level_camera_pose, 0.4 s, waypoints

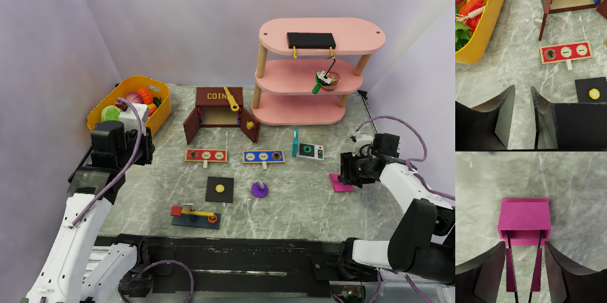R 418 782 411, -2 85 52, 100 -1 6, 47. L -223 613 421, 15 50 85, 98 -1 -17, 18. Camera 846, 1 83 55, 100 -1 0
R604696353498585552600499506047 L444653355515550585598499483018

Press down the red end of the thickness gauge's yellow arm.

R604697352497585553600499506033
